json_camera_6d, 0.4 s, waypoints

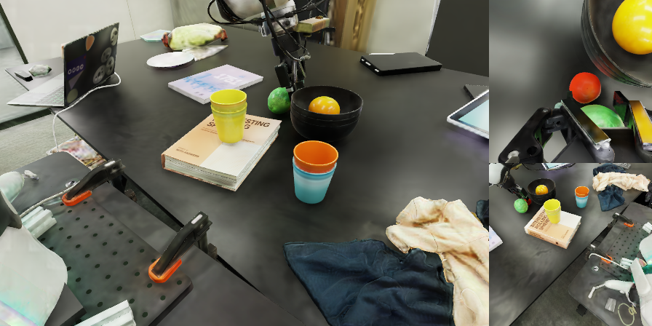R 149 -194 829, 27 89 36, -52 45 -73, 56. Camera 401, -2 -81 -59
{"arm": {"position": [0.149, -0.194, 0.829], "rotation": [0.812, -0.012, -0.584, -0.516, 0.454, -0.727], "gripper": 0.056}}

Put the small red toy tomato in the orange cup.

{"arm": {"position": [0.162, -0.166, 0.845], "rotation": [0.811, -0.018, -0.585, -0.508, 0.475, -0.718], "gripper": 0.057}}
